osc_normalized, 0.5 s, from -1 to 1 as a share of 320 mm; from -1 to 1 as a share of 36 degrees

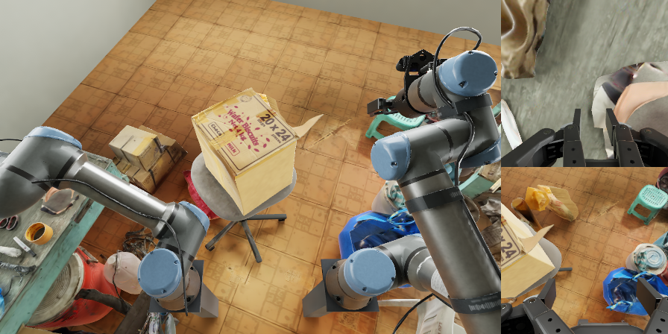R 368 -339 542, 47 1 -88, -1 -100 -1, 87. L 397 950 22, 1 1 -100, 2 -100 -1, 30. Camera -162 19 1173, 50 2 -86, 0 -100 -2

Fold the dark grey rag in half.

[0.000, 0.000, 0.000, 0.000, 0.000, 0.000, -0.99, 0.001, 0.000, -0.021, 0.000, 0.000, 0.000, 0.33]
